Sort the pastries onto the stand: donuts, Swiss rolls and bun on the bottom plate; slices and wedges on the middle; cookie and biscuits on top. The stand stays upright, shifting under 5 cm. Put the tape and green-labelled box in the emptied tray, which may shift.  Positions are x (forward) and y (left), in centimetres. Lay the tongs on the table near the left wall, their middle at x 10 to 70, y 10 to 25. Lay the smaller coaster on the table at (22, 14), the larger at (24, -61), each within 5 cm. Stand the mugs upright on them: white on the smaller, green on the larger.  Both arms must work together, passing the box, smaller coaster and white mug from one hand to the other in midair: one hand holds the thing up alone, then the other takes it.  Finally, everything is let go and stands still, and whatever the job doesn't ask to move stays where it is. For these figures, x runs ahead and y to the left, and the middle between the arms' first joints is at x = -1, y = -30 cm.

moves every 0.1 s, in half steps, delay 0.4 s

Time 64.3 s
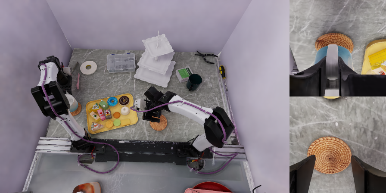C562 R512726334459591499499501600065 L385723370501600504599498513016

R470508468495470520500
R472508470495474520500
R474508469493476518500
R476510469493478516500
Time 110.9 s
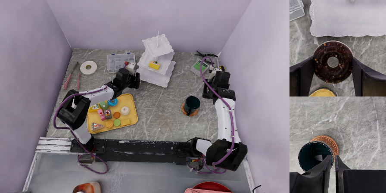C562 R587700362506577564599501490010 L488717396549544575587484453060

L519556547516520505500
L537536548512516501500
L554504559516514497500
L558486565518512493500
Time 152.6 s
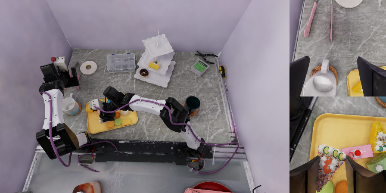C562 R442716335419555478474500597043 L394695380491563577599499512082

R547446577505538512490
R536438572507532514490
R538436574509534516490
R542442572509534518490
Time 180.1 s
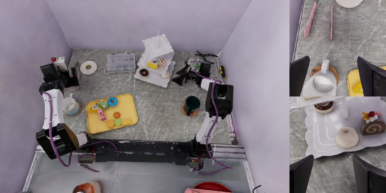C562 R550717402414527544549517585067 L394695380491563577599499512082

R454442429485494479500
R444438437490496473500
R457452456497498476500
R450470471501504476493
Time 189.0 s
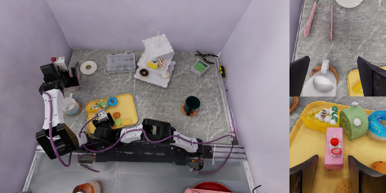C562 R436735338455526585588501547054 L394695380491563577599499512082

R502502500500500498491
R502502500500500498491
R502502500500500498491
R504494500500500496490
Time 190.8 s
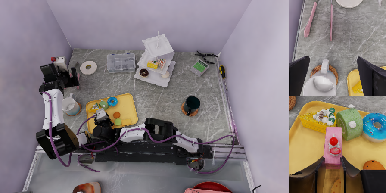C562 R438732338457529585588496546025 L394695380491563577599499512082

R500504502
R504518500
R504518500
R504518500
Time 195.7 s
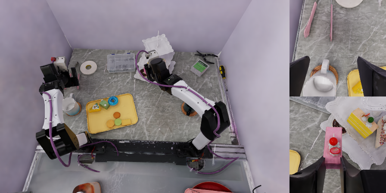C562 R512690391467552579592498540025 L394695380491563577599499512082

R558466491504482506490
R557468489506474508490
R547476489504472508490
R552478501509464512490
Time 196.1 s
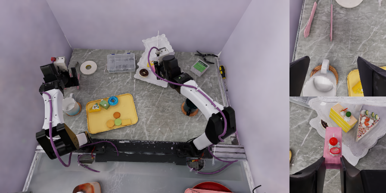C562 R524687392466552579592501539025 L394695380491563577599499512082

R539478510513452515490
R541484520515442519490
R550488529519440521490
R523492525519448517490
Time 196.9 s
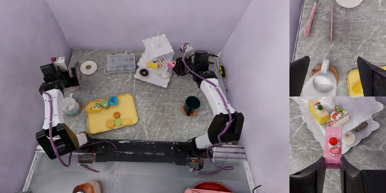C562 R548687397445546569581513557025 L394695380491563577599499512082

R512462569543456514490
R506462572543456514490
R508478572541460512490
R516486567537466510490
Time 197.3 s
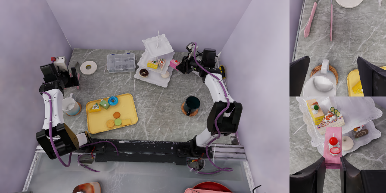C562 R552688403432538563571515568025 L394695380491563577599499512082

R516484563537470510490
R506490562531476508490
R495496560526482506490
R471490554522486503490
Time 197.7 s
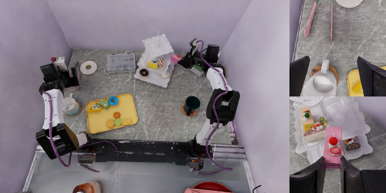C562 R555691415422526556560511579025 L394695380491563577599499512082

R451482547518488503490
R436478538516488503490
R428478534516488501490
R445480527514492501490
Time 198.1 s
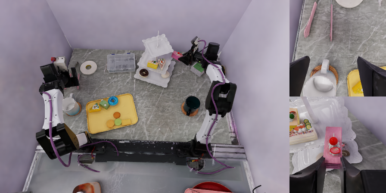C562 R557695425419520554556507582025 L394695380491563577599499512082

R461492524510494501490
R473498522510496501490
R477498521510496501490
R477500515510496501490
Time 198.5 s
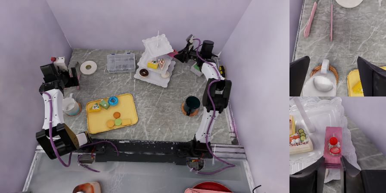C562 R548695430416518551553504585025 L394695380491563577599499512082

R477496511510494499490
R479498509508494500490
R479506509506494500490
R480504509506494500490
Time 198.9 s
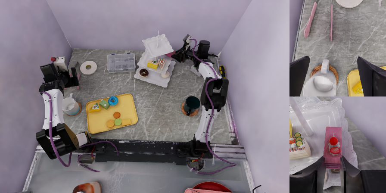C562 R546698432416517552553504585025 L394695380491563577599499512082

R480506507506494500490
R480512505504494500490
R482512505
R484510505
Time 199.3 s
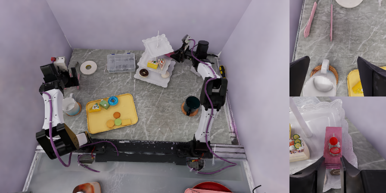C562 R545698433416517552553503585025 L394695380491563577599499512082

R488508503
R488506503
R490506503500496500519
R490508503500496500519
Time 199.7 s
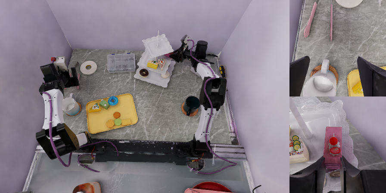C562 R544699433416516551552502585025 L394695380491563577599499512082

R490506503500496500515
R492498500
R494496498
R498496498
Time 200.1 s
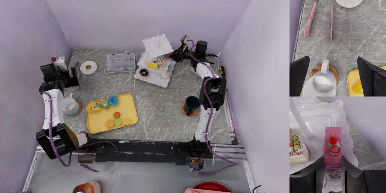C562 R543700433415516551552502585041 L394695380491563577599499512082

R500496498
R500496498
R500496498
R500496498
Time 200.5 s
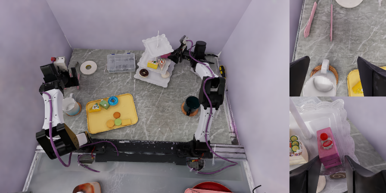C562 R543700433415516550551502586042 L394695380491563577599499512082

R500496498
R500496500
R500496500
R500496500
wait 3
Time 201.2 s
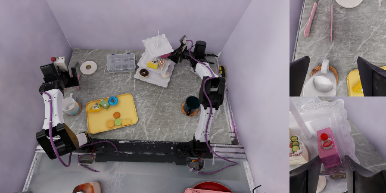C562 R542700433415516550551503586042 L394695380491563577599499512082

R504496496
R506492492498500500500
R513478485
R523464479500498500500
R542452469
R558444459504496500500
R577444449502502500500
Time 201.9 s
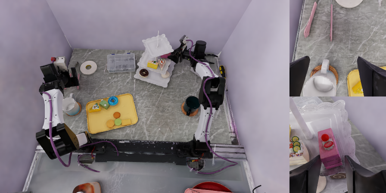C562 R542700433414517549550503587042 L394695380491563577599499512082

R587448441500504500500
R550462425488506499500
R511476415478504499500
R471486410472500498505
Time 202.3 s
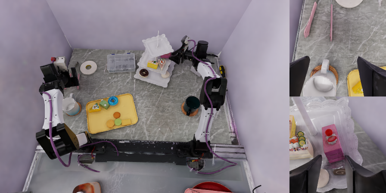C562 R548697430413517547548504587042 L394695380491563577599499512082

R445490409472498498505
R433496412474498496500
R448502429478500495500
R454504433478504493500
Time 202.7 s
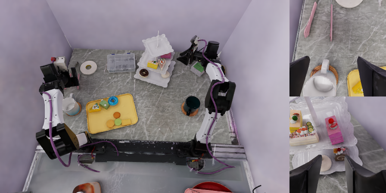C562 R554692421415520548551508586043 L394695380491563577599499512082

R458508432473508492500
R451512423469510490500
R441512417469512486506
R439514419469514484506
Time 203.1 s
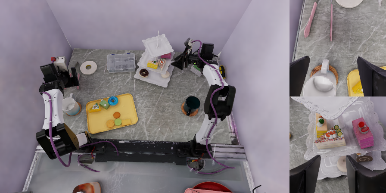C562 R544691411413525542547515587047 L394695380491563577599499512082

R443520423469518482500
R446526427471518480500
R448532429473516480500
R448532431477514479500
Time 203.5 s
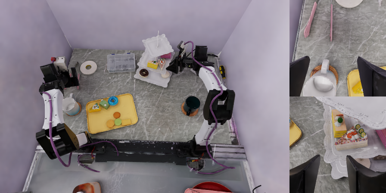C562 R534691401415534539548522585052 L394695380491563577599499512082

R467526446481514483500
R465528452485510485506
R461530454487506485506
R447536447487502485500
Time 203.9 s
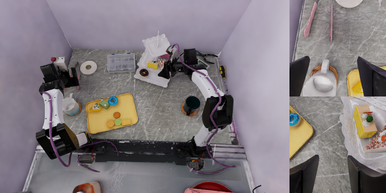C562 R522694391419545536551526582052 L394695380491563577599499512082

R457530454487502487500
R459534454489502487500
R462540458489504485500
R449548453487500483500
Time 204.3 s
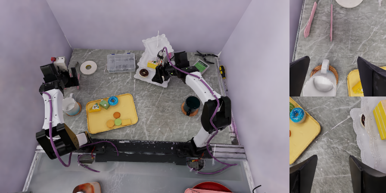C562 R513697385421552532551527582058 L394695380491563577599499512082

R458546458487500485500
R462552458487502483506
R464552462489504481506
R453550455491500480500
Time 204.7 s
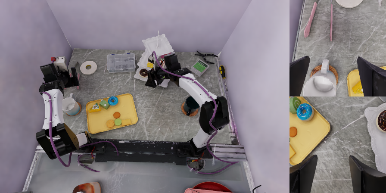C562 R503699378423557528549526584058 L394695380491563577599499512082

R462542460493500484500
R462542462493504482500
R462538466495508482500
R451542457497506478500
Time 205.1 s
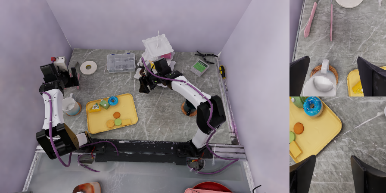C562 R495704371426563521546526585063 L394695380491563577599499512082

R464532468497506484500
R462530474499512482500
R461528482501518482500
R447534479503520480500
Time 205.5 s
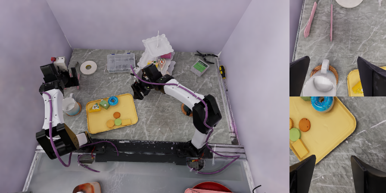C562 R487710363430570516544525586063 L394695380491563577599499512082

R457528480503516484500
R459530478505520484500
R461528484507524486500
R445528479509524485500
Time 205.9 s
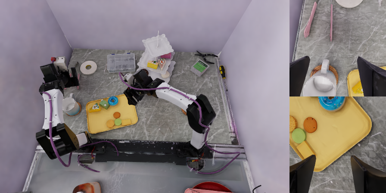C562 R478715357436575515546522586063 L394695380491563577599499512082

R453524481507520488500
R453526477509520487500
R459526478511524487500
R450528473513526489500
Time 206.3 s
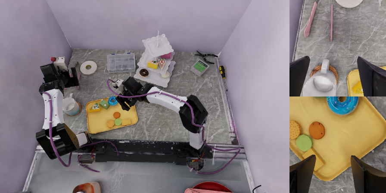C562 R470720351442579519550517585063 L394695380491563577599499512082

R458524474512522491500
R464524472512520491500
R471518478512518493500
R471514482512518495500
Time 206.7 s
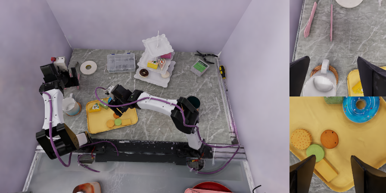C562 R461724344447582523553511584063 L394695380491563577599499512082

R473514480510514497500
R479512483510514497500
R488508497508514498500
R490504503508514500500
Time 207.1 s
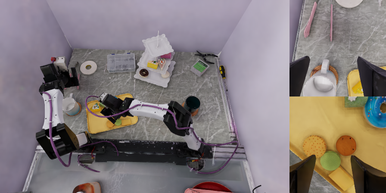C562 R454728336451583526555506583063 L394695380491563577599499512082

R492502502508512500500
R494504500508510500500
R492504496506508500500
R490504497506508500500
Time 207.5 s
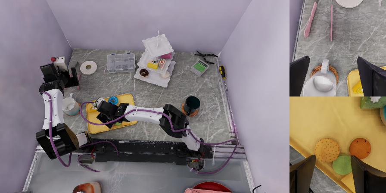C562 R450730332452583528555505583063 L394695380491563577599499512082

R490502497506508500500
R492502500506510500500
R496502502506510500500
R500502508506510500500
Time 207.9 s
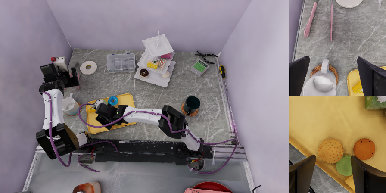C562 R449731330452583528555504583063 L394695380491563577599499512082

R503500512506510500500
R503500512506510500500
R503500512506510500500
R503500514506510500500
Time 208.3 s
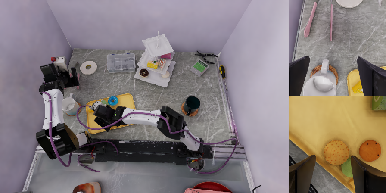C562 R448731328452583528555504584063 L394695380491563577599499512082

R503500510506508500500
R500500508504506500500
hold
hold
hold
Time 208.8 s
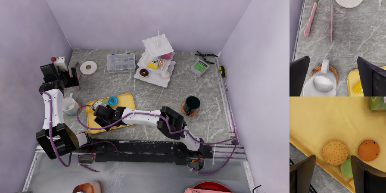C562 R448731329453582531557502582063 L394695380491563577599499512082

hold
hold
hold
hold
